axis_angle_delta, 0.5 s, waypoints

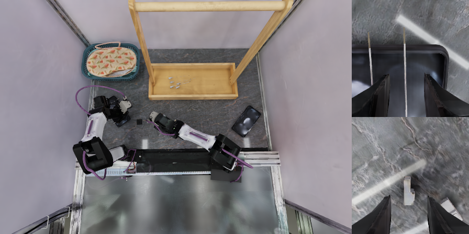R 188 87 30, 20 45 -87, 92 -39 1, 31. L 238 355 33, 33 -36 -87, -74 -68 0, 30. Camera 47 10 1004, 21 2 -98, 9 -100 0

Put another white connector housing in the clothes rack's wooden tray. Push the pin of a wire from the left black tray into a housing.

right position: 0.1 0.1 -1.1; rotation: -0.52 0.28 0.80 1.0; gripper: 3.1
left position: 0.2 0.1 -0.7; rotation: -0.48 0.87 0.12 0.7; gripper: 2.9
